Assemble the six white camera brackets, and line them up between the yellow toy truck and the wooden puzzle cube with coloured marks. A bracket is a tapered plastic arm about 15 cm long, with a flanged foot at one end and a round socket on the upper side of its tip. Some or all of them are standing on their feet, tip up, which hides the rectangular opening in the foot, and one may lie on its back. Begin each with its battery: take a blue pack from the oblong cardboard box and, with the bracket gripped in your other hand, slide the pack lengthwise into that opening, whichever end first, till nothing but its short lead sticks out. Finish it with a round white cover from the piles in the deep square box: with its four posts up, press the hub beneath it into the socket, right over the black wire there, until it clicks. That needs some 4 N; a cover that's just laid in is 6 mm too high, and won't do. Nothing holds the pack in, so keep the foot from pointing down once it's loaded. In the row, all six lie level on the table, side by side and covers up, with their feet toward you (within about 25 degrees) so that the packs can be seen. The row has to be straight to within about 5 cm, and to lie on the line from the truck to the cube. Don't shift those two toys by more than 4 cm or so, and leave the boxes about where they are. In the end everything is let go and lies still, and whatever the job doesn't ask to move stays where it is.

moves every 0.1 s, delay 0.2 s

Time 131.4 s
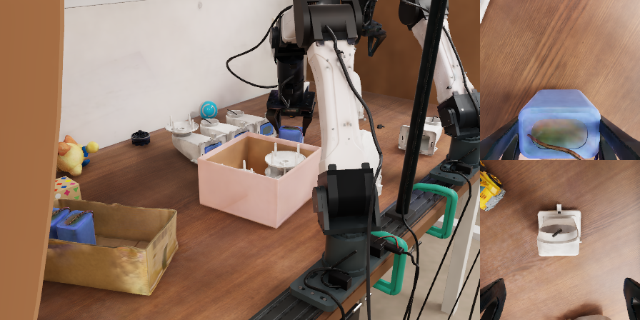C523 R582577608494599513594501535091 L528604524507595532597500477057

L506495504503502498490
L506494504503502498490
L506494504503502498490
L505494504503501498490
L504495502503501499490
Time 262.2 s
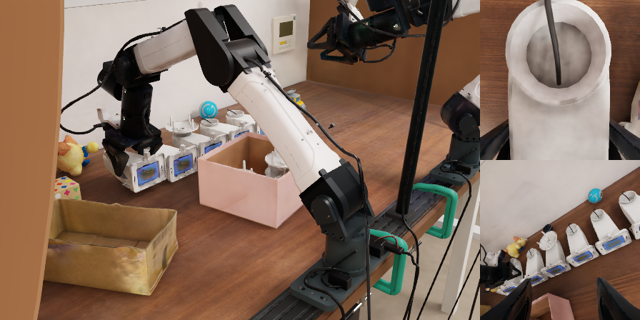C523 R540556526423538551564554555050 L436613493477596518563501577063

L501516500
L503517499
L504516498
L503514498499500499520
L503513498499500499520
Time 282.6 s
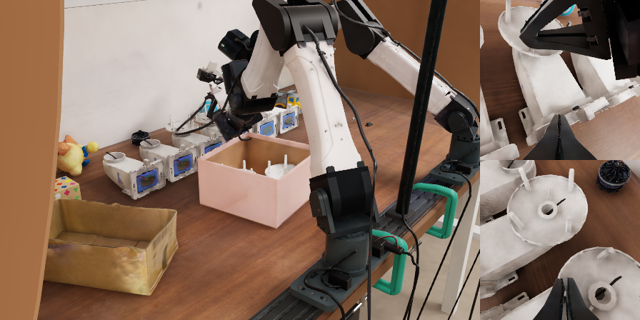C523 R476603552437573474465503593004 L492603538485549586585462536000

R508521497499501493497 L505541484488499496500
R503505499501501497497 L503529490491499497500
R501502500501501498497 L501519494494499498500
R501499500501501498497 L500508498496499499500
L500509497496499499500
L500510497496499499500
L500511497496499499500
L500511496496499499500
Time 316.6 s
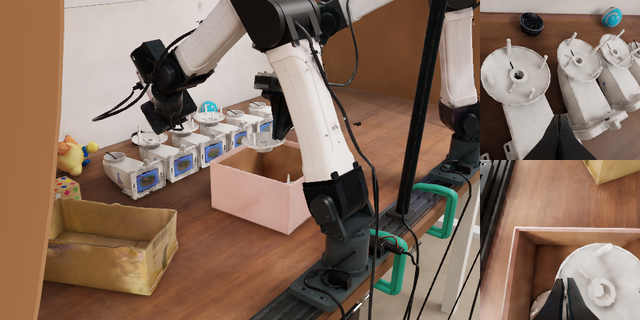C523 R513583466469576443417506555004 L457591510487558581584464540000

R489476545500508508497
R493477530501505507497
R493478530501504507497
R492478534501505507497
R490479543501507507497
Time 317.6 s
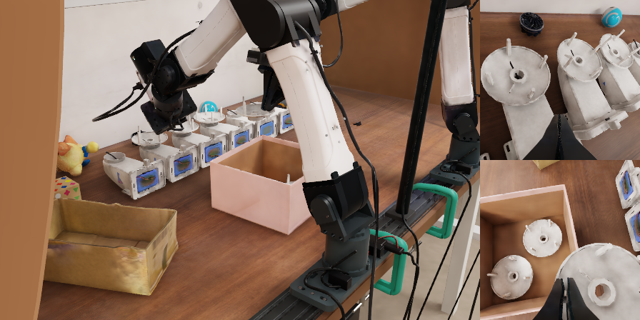C523 R508579496454574452429501571004 L457591510487558581584464540000

R492491532501504504497 L510500509
R492490535501505504497 L521500518501500500500
R490490544501507504497 L529502524
R492490533501505504497 L527506517500500499500
R493491532501505503497 L526509514
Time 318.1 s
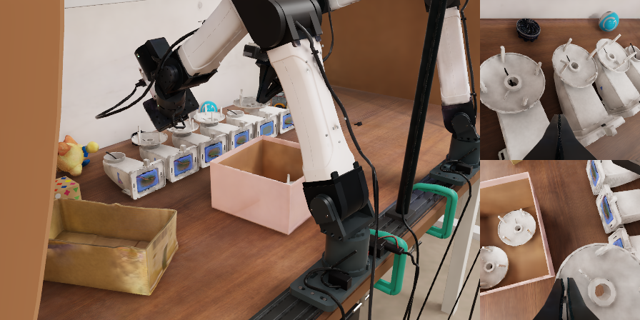C523 R506580512449574457437501577004 L461589516486555582585464538000

R492490535501505503497 L528511514499497498500
R490490544501507504497 L532511518499497498500
R493490534501505504497 L527512511498498497500
R493491533501505503497 L525513511497498497500
R492490536501505503497 L526514513498497498500
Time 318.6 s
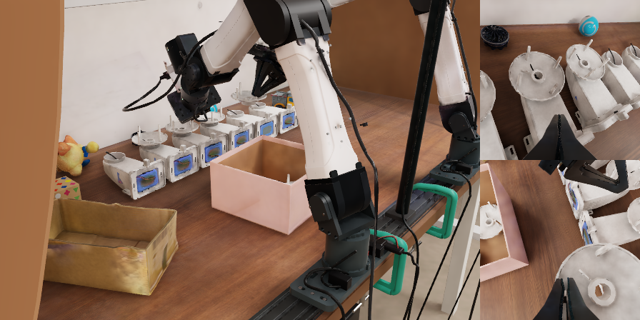C523 R504581526444574462444500583004 L473588526488552585586464535000

R491491544501507503497 L530514518498497498500
R494491535501506503497 L526515512497498497500
R494491534501506503497 L524515512497497498500
R492490537501506503497 L523510515499497499500
R491491545501507503497 L527508520500497499500
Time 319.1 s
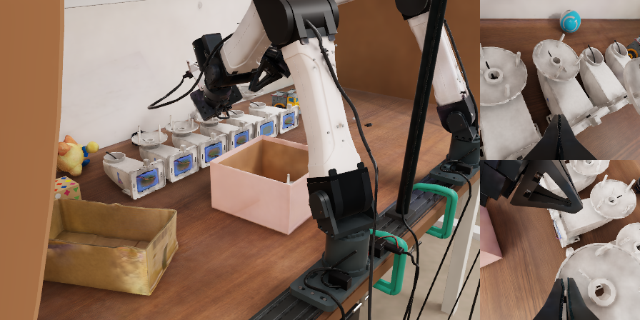C523 R502581539441574467451500587004 L482590533488552585586463535000

R495493535501506502497 L522506515
R495493534501506502497 L520503517
R494492537501507502497 L520500521501497501500
R492492545502508503497 L525499525502497501500
R497493535501507502497 L521501518
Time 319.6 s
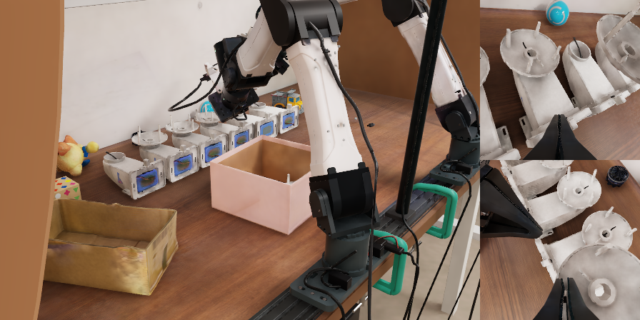C523 R499582553438573472458499591004 L492593540488552585586462535000

R495501528501506501497 L521502518
R492505522500504501497 L520501520501497500500
R490509523500504501497 L522500522502497501500
R493507519500504501497 L520502516
R494505517501504502497 L513505511
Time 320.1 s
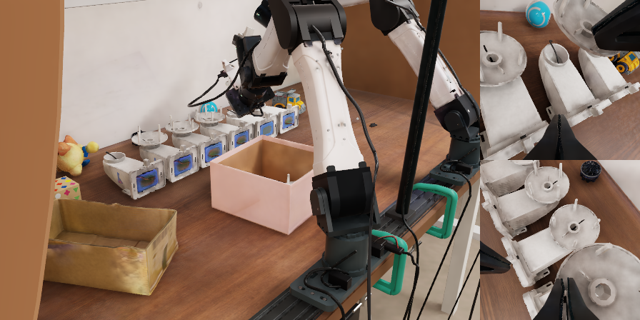C523 R497586564436573476463499593004 L503593549488550586586462534000

R493502515502503503497 L505507508500497500500
R493503512502503502497 L503509506500497500500
R494505511 L505508505
R495504510 L506507505
R495503510 L506505505
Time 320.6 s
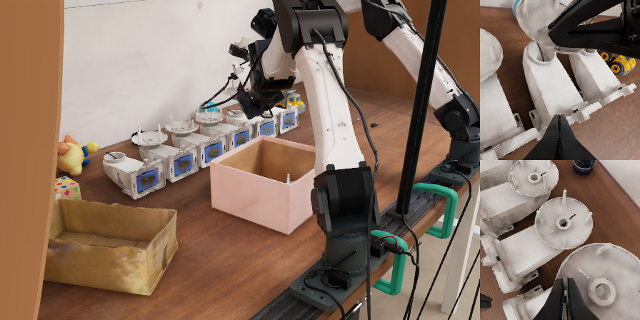C523 R495591567435573477464498593004 L506596552487550586585462535000

R495501510 L505504505
R495501509 L505504504
R494500510 L505505504
R496497509 L504503503
R497495508 L504502502
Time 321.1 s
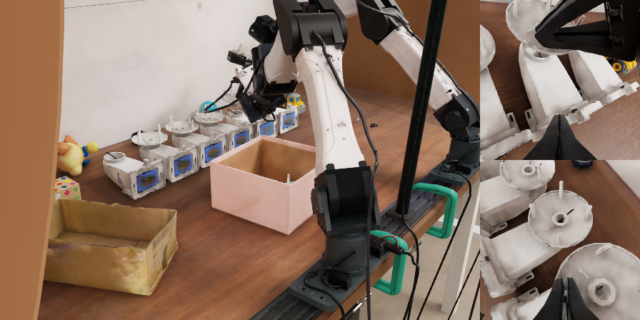C523 R494595568435573477465499594004 L507598554487550586585462535000

R496492508 L503500502
R497492508 L502499502
R497492508 L502499501
R497492508 L503500501
R497493507 L503500501
R499496505
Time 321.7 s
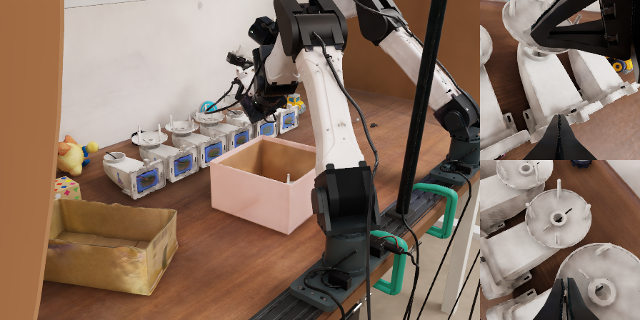C523 R493595569435572477465498594004 L508599554486550586585462536000

R500499504
R501501502
R501500502
hold
hold
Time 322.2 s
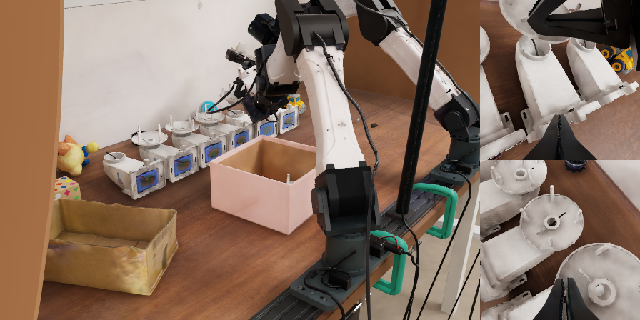C523 R493594570434572479466497594004 L508599554486549586585462536000

hold
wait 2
R501511500498499498497 L500500503501500500500
R502521500497499496497 L500500507
R503523499496499496497 L501503506
R504519498497500497497 L501506503
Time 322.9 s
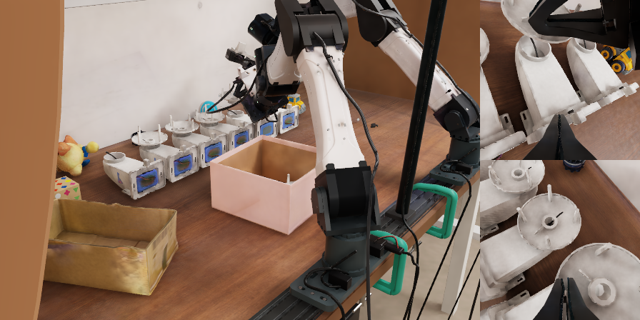C523 R493596571435573478467498594004 L508599555486549586585462536000

R502509498 L502508500
R502505497499499499497 L502509499499500500500
R502506496 L502510498498500500500
R502506496 L502511498
R502505497 L502512497497500499500
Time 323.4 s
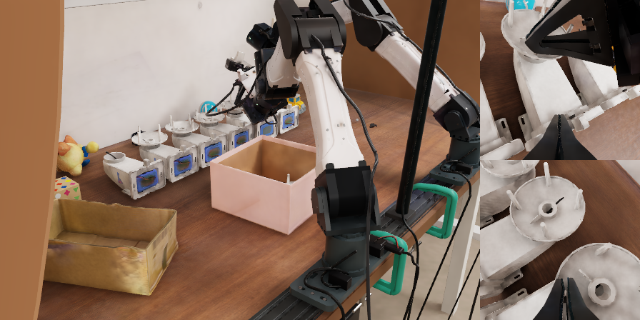C523 R493601571437574477467501594004 L508601556485549586585462536000

R502505497 L502512497497500499500
R505513495497499497497 L503529490492500499500
R507522494496500495497 L505548483488501498500
R512537491494500492497 L506565474483501497500
R518553487491501488497 L508584466478500496500
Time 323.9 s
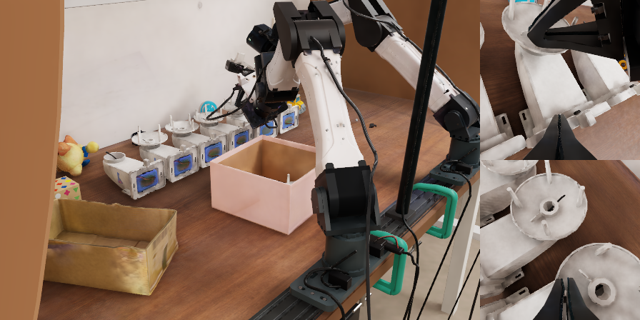C523 R494602570437574476467502594004 L508603556485550585585462537000

R524568483489501484497 L510602456473500495500
R531581479487501479497 L512618446469500494500
R535590475486502476497 L512623442467501494500
R541601471484502473497 L513625440466501493500
R541600473485503472497 L513621440467501494500
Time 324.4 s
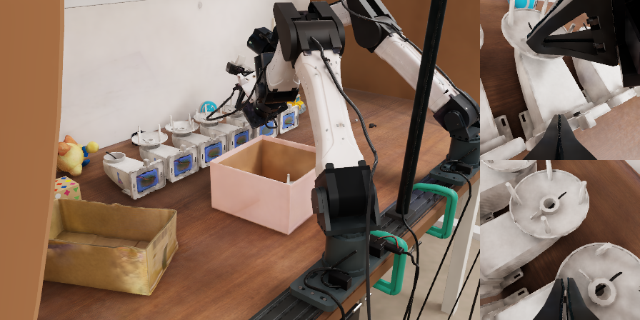C523 R494603570436573474465503594004 L508603557485549586585462537000

R540598474486503472497 L513619441467501494500
R539597474486504472497 L513619440467501494500
R539597474487504471497 L513618440467500493500
R539597474487504471497 L513619440467500493500
R539597474487504471497 L513618440467501494500
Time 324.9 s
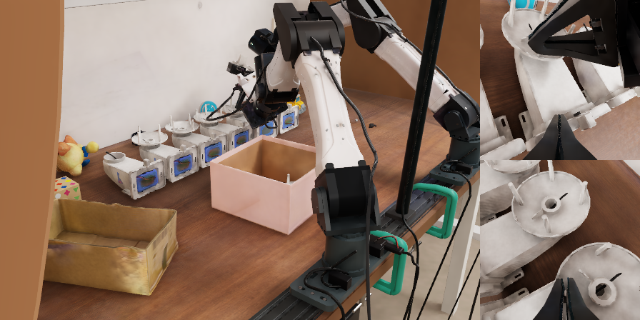C523 R494603571435571473464504593004 L508603557485549586585462537000

R532581479490504476497 L512609446470501494500
R524564485493504480497 L511600452472501495500
R517547489495503484497 L509582462477501496500
R511531494498503488497 L507567471482501496500
R507519496500503491497 L506551478486501497500
R503505498502502495497 L504534485490501498500
R501502499502502496497 L504522490493501499500
R500500500503502497497 L503510494496501499500
R501500499502502497497 L503512493496501499500
R502501499502502496497 L503513493496501499500
R502501499502502496497 L503513493495501499500
R502501499502502497497 L503514493495501499500
R502501499502502497497 L503513493496501499500
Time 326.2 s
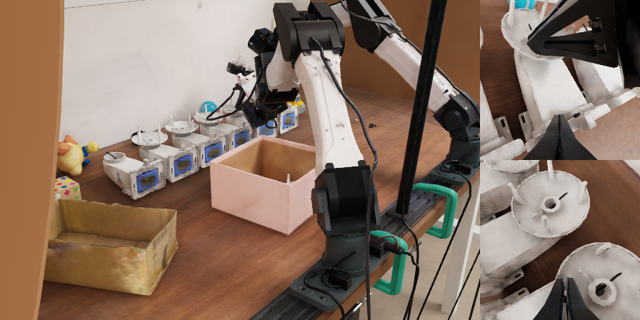C523 R494603571436572473465504594004 L508603557485549586585462537000

R502501498501502497497 L503513493496501499500
R502501498501501497497 L503513493496501499500
R502501499 L503513493496501499500
R502501499 L502512493496500499500
L502512494496500499500
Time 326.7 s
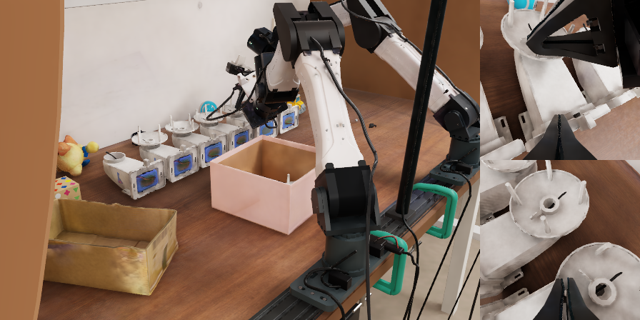C523 R494603570437573475466503594004 L508603557485549586585462537000

L502511494497500499500
L502510494497500499500
L501510494497500500500
L501510495497500500500
L501510495497500500500
L501510495497500499500
L501510495497500499500
L501510495
L501510495
L501509495
L501509496
L501509496
L501509495
L501504497498500500500
L501499498500500500500
L500485499502500501500
L500471500505500501500
R500500499500500500520 L502464491504504503514
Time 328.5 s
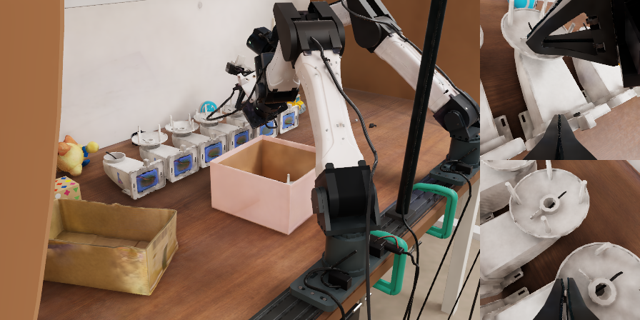C523 R494603570437574475466503594004 L508603556485550586585462537000

R500500500500500500520 L504458483504509505506
R499491500501500502513 L505456474504514507500
R495479501502499505500 L505452473506518509500
R494476500502499506500 L500441480509517509505
R495467500503499507500 L499435482511518510507
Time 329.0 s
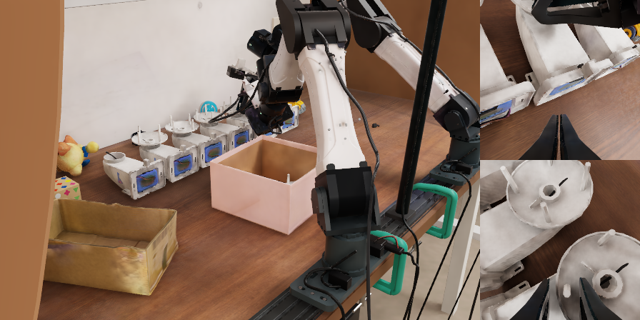C523 R495605570440576476467504594023 L513608543494560579589467532003

R497460499503499507500 L501438480511519511506
R497457499503499508500 L501444482510518510500
R495458490502501508500 L501445481510519511500
R493462481501503508500 L501446478510520511500
R492466480500504508500 L500446481511519510500
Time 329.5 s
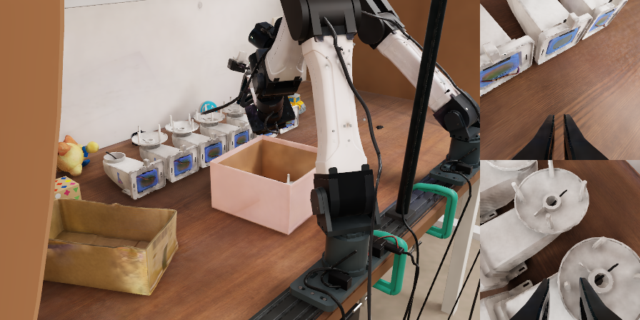C523 R496599570438575478468501595023 L515602529507565575595474514009

R484472470499506508489 L500446484512518510507
R478479463498508508489 L501450483511518510507
R477484457496510507495 L501451481510519511500
R477486456495512507495 L500451481511519511500
R478485459495513507495 L499451481512519512500
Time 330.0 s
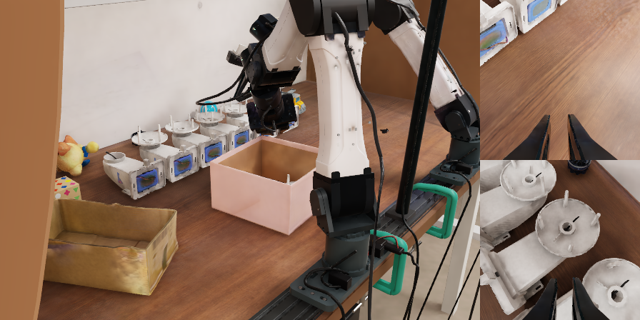C523 R491595559431571485475497597012 L518598513519571567597478495015

R478484461495514507500 L500453481512520511500
R478484462495515508495 L500454481512520511508
R478484462495515508495 L499456481512520511508
R478485463495515507500 L499457481512519512500
R484485477496511506500 L499459478512520512500
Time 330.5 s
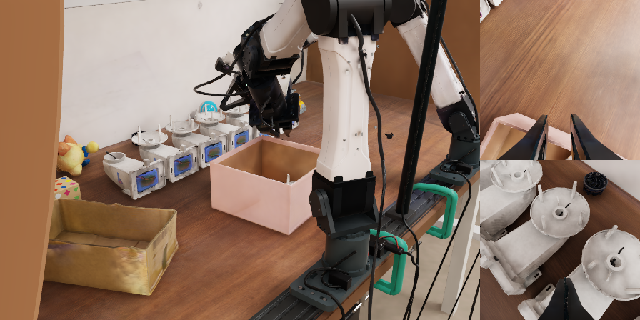C523 R483595542425566494490498599000 L521594498530577557595482475023

R490483491498508505500 L500460477512521512500
R495481501499505505500 L498462483513519512500
R495479503500503506500 L496473491514517511500
R494478501500501506500 L495484494513514510500
R494479500500500506500 L495497500512510508500
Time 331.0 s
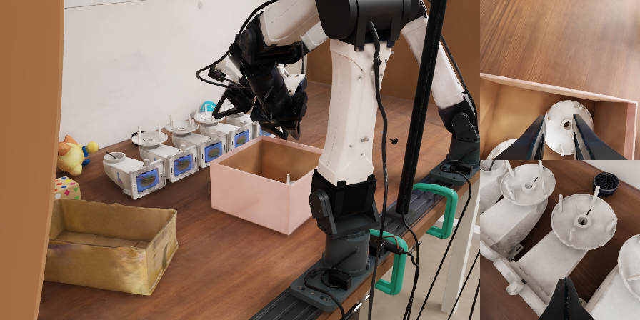C523 R480597535425566499499501600000 L524590484536581546588487455023

R495481500500500505500 L494501507513506506500
R496487500500499504500 L492499514514503505500
R497493500 L491491515513502504500
R498497500 L491490516511501503500
R498498499 L490492517511501503500
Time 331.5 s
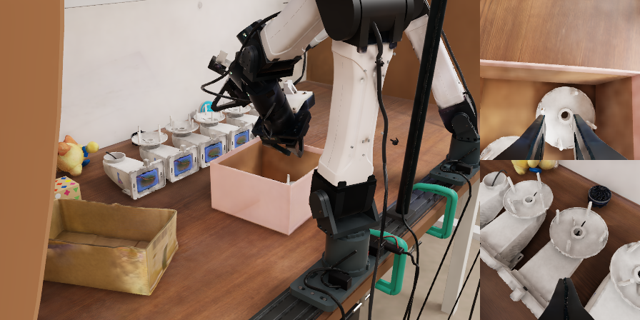C523 R479592536422562500500500600000 L526598479537582544584490447023

R498498499 L490493516511500503500
R498498499 L491492516511500503500
R498498500 L490490517511500503500
R498498500 L490490517510500503500
R498498501 L490490517510500502500
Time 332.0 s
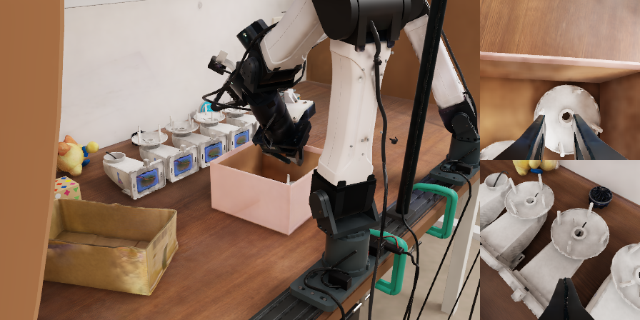C523 R479592535422562499499501600000 L526602479537581545584491447023

R498499501 L490490517510500503500
L490487517511500503500
L490484517511500503500
R500502500 L490482518511500503500
R500502500 L489481519511500503500
